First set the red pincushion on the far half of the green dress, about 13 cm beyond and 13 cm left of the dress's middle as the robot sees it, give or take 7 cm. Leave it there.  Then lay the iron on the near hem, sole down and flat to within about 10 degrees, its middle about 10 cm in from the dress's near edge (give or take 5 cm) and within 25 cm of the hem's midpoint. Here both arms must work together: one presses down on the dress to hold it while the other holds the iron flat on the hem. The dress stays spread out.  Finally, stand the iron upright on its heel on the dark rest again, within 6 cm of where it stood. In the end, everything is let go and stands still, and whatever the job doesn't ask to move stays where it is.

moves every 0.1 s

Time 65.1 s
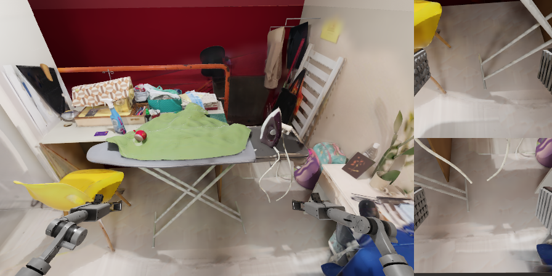C534 R605685391497568574600501503083e612632256 L391684390499566575600502500082e389631254 E500536

R496491494507498501500 L499490494497501500500 B500500499
R497481488514496501500 L501479486494501499500
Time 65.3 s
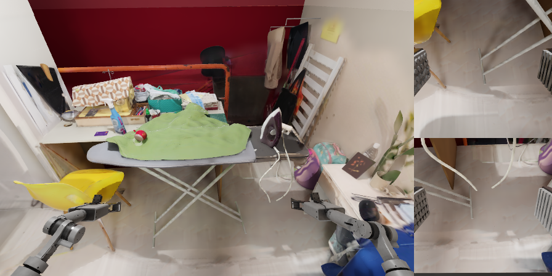C534 R602681391494561579600503505082e614631252 L390682387500570572600501500082e387631255 E500536

R498482482514495502500 L501474486495501500500
R498482482514495501500 L502473487495501500500e474494505
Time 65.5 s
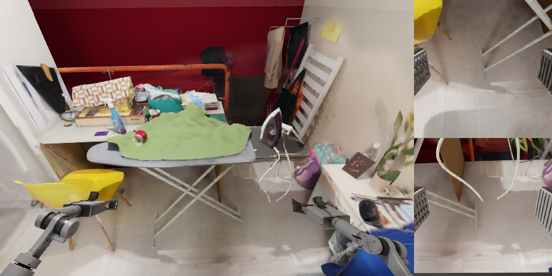C534 R601677387490551585599505509082e621630244 L390677385500573569600501499082e384630256 E500536

R498483482515495501500 L501476485494501499500e471492508
R497483482515495501500 L500475486495502500500
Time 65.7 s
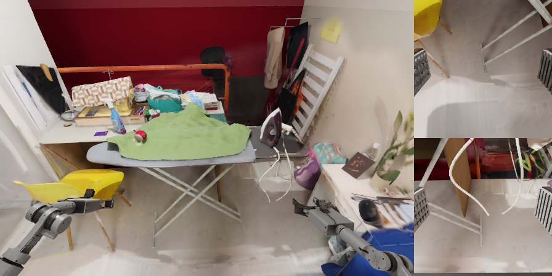C534 R599671384486540591599506513082e629626239 L389672381500576565600501498082e377628257 E500536

R496482483514495501500 L500475486494502500500
R495482483514494501500 L501475486494502500500
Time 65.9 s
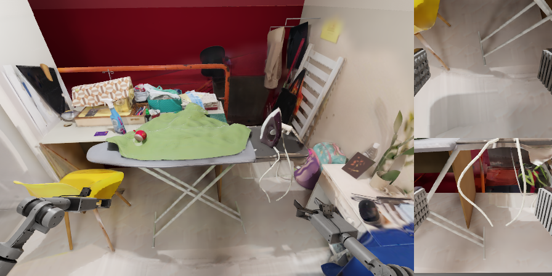C534 R598667381482529594598506517082e639622238 L389667377501579561600501497082e375627260 E500536

R495482484515494501500 L500474487495501499500
R494482484515494501500 L501475486495501499500
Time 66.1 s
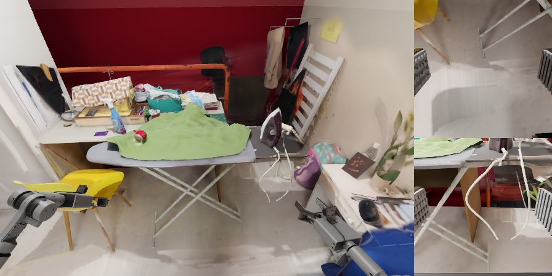C534 R597663377478517596597507521082e647618239 L388662374502582557600501496082e373626263 E500536

R494482484514495501500 L501474487495501500500
R494480485515495501500 L501474487494501500500
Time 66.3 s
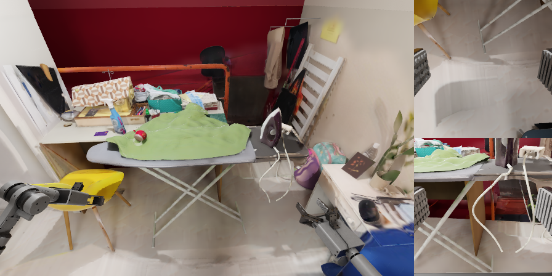C534 R595659374474506596597506525082e650616241 L388657371501585553600502495082e371625267 E500536

R493479485515495501500 L502474487494501499500
R493480485515495501500 L501474487495502499500
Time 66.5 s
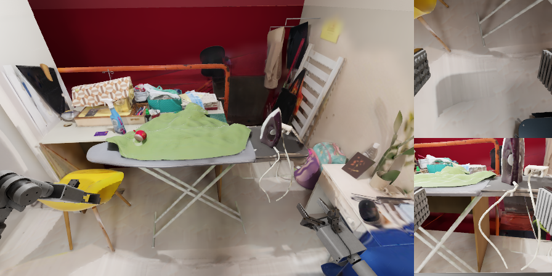C534 R593654370471494595595504530082e650615242 L387651367502587549600501494082e369623272 E500536

R494480485515495502500 L501474487495502500500
R494481486515495502500 L500475487495501500500
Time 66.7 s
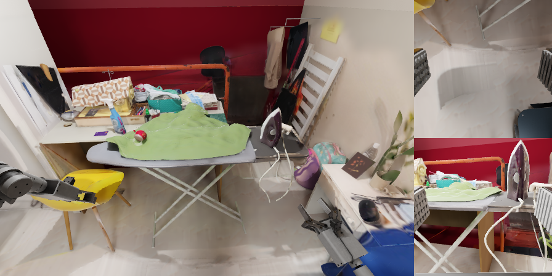C534 R592650367467482593594503534082e650616244 L387646364502590544600501493082e368621276 E500536

R497489492509497500500 L502485494
R501498499 L503495500
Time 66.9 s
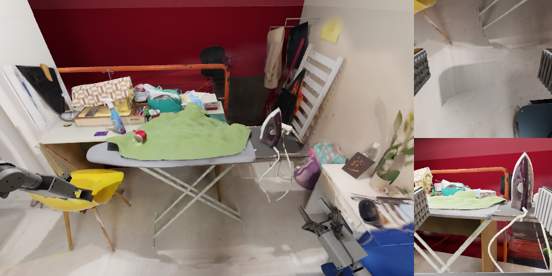C534 R591649366465478591593502536082e649617245 L386643363502590544600501492082e367620279 E500536

R503499500 L503499499
R502498500 L503500499
R502498499 L504501499
R503499499 L504500499
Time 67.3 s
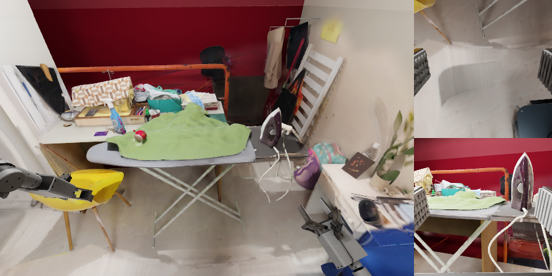C534 R591649366465478591593502536082e649617245 L386643363502590544600501492082e367620279 E500536

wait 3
B505502498
B509503497
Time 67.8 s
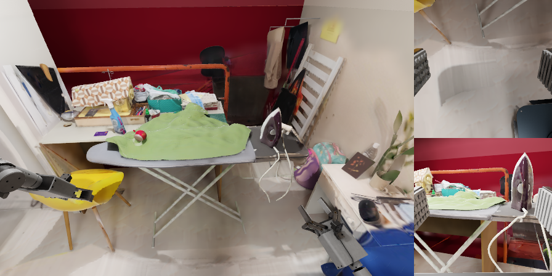C534 R591649366465478591593501536082e649617246 L387643363503590544600501492082e367620279 E500536

B514504496
B517505495
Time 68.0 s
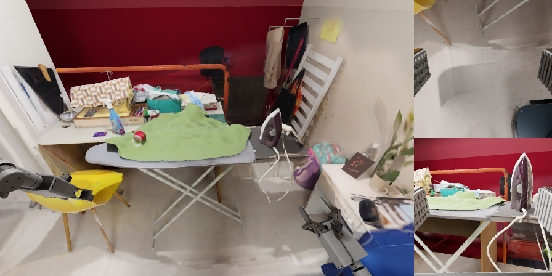C534 R591648367466478591593501536082e649617246 L387643364503590544600501492082e367620279 E500536

B517505495
B517505495
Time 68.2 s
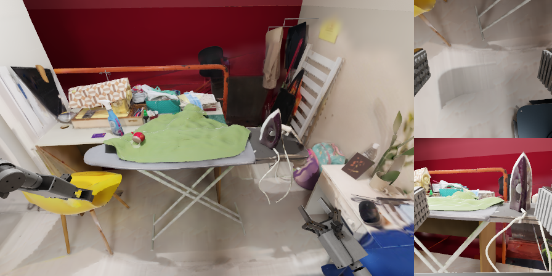C535 R590651364466478592594501535082e647620243 L386646364503590544600501491082e366623279 E500536

B517506495
B517506494
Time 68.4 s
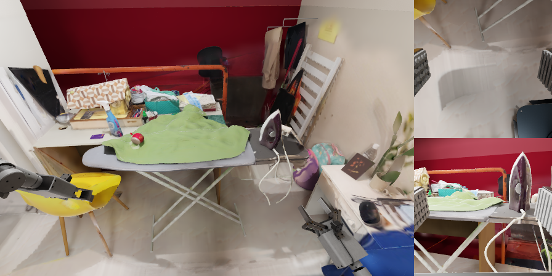C535 R590653367466478591593501536082e648621246 L386647364503590544600501492082e366625280 E500536

B517506494
B518505495
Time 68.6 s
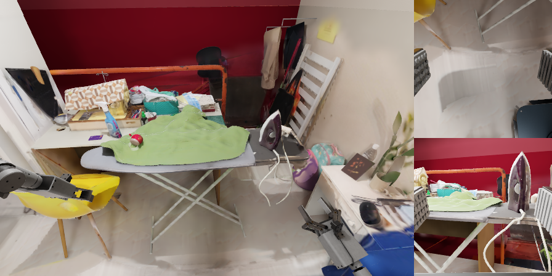C535 R588652365466478591593501536082e645621245 L384647363503590544600501492082e364624278 E500536

B517505495
B517505495
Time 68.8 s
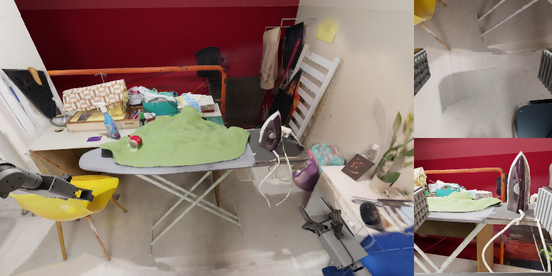C535 R590650365466478591593501536082e647619244 L385645362503590544600501492082e366622278 E500536

B517505495
B517506495
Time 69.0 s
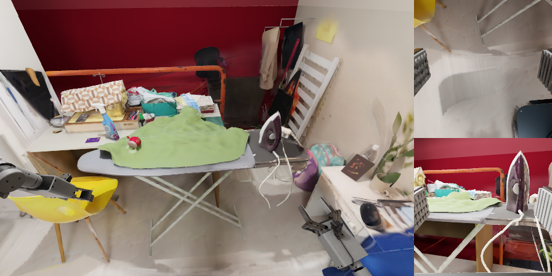C535 R591650364467478592594501534082e647619243 L387645364503590544600501491082e366622280 E500536

B518506494
B518506494
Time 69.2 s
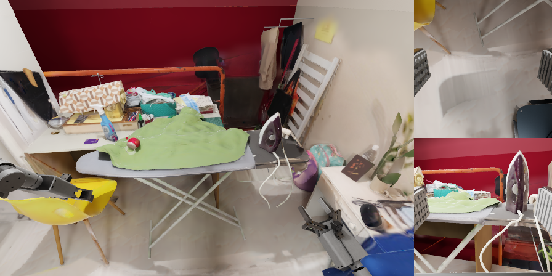C535 R590651366467478592594501535082e646619244 L386646365503590544600501491082e365623281 E500536

B518505495
B517505495
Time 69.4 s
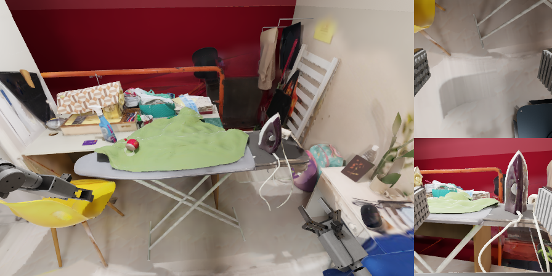C535 R594650365466478591594501535082e651618244 L390644363503590544600501492082e370621279 E500536

B517505495
B517505494
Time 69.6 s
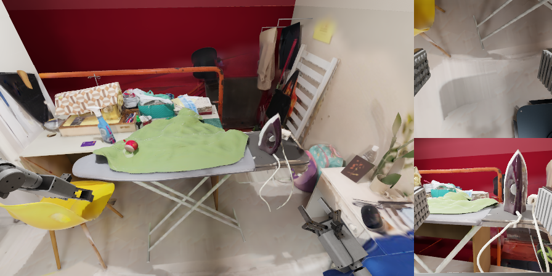C535 R592650365466478591594501535082e649618243 L387644363503590544600501492082e367622279 E500536

B517506494
B517506495
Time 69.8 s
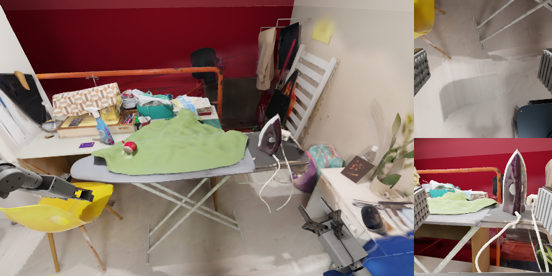C535 R591650368466478591594501535082e648618247 L386645366503590544600501492082e366622281 E500536

B517506495
B517505495
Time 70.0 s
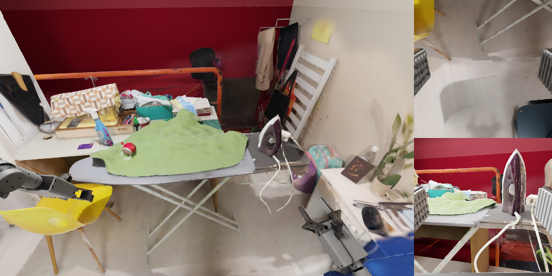C536 R589651364466478591594501535082e646619242 L385646362503590544600501492082e365623278 E500536

B517505495
B517505494
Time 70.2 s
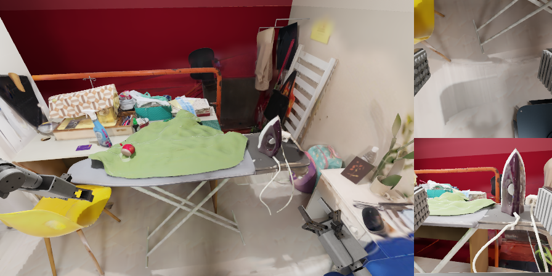C535 R591650365466478591594501535082e648619244 L386645364503590544600501492082e366622279 E500536

B517505494
B517506494
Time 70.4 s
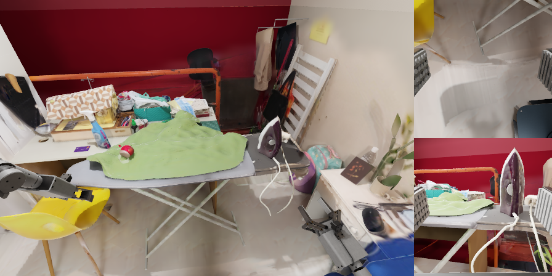C535 R592651370466478591594501535082e649619249 L388645368503590544600501492082e368622284 E500536

B517506495
B517506495
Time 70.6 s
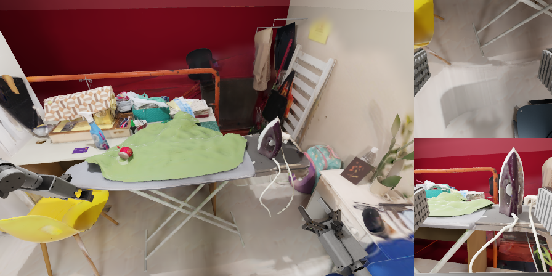C535 R589651365467478592594501534082e645619243 L385645365503590544600501491082e364622281 E500536

B517505495
B517505495
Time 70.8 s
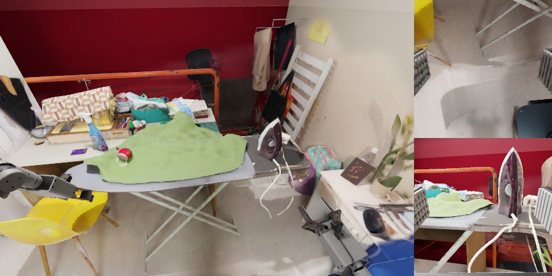C535 R590654366466478592594501535082e646622244 L385648365503590544600501491082e365625281 E500536

B517505495
B518506495
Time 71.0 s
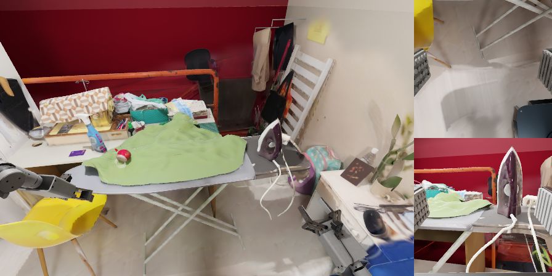C535 R592651362466478591594501535082e649619241 L388645361503590544600501492082e367622276 E500536

B518506494
B518506494
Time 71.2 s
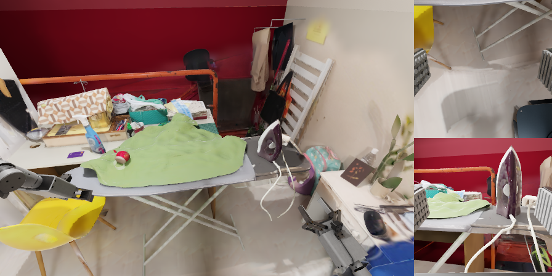C536 R592650363466478591594501535082e649619242 L388645361503590544600501492082e368622276 E500536

B517505495
B517505495
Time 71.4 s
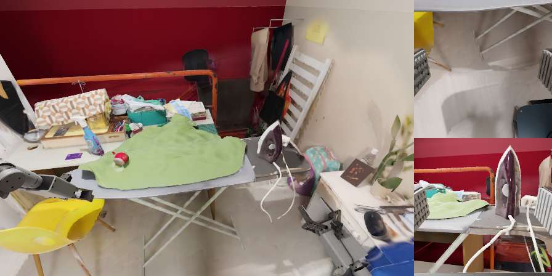C535 R590649366465478591593501536082e648617245 L386643363503590544600501493082e366621278 E500536

B517505495
B517506495
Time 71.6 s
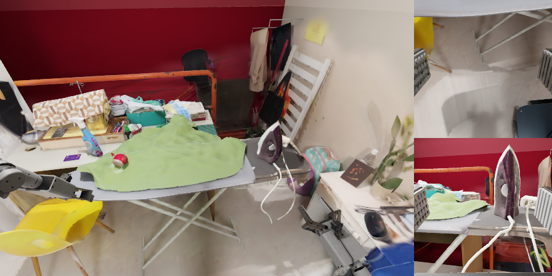C535 R590652365466478591594501535082e647620244 L386646363503590544600501492082e366624279 E500536

B517506494
B517506494
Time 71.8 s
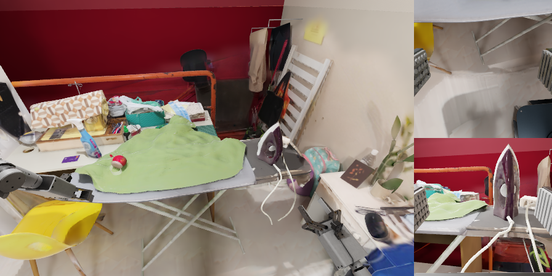C535 R584652366466478591594501535082e642621245 L380647364503590544600501492082e360624280 E500536

B517505495
B517505495
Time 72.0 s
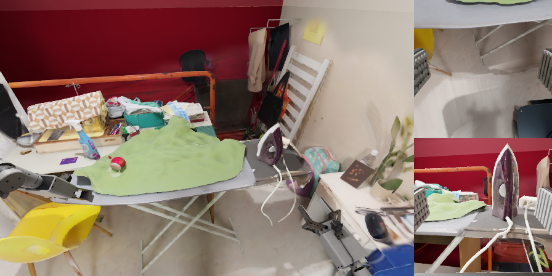C535 R593650372466478591594501535082e650618250 L389645371503590544600501492082e368622286 E500536

B517505495
B517505494
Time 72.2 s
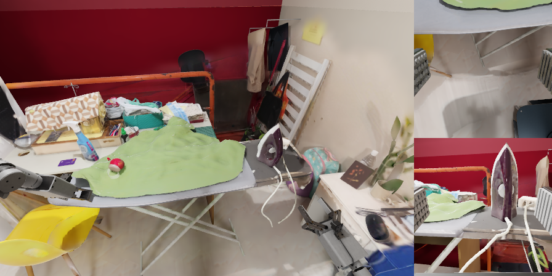C536 R589652367467478592594501534082e645620245 L384647367503590544600501491082e363624283 E500536

B517506494
B517506495
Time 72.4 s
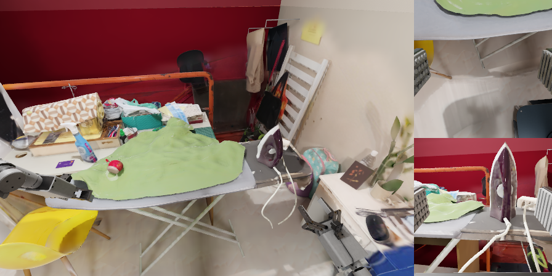C535 R587652365467478592594501534082e643620243 L382647365503590544600501491082e362624281 E500536

B517506495
B517505495
